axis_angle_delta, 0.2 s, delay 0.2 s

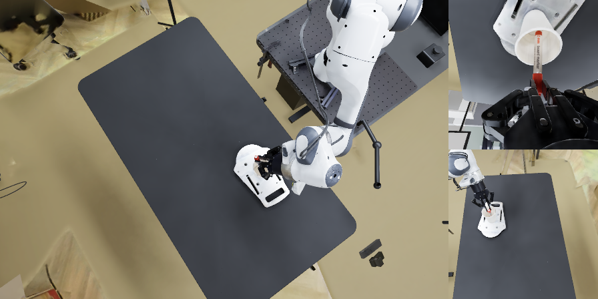R 560 186 194, 24 -54 -81, 91 42 -2, 17. Camera 802 303 1284, -14 -20 -97, -82 57 0

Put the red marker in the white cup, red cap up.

position: -0.3 0.5 -4.4; rotation: 0.82 -0.33 0.47 1.2; gripper: 0.0
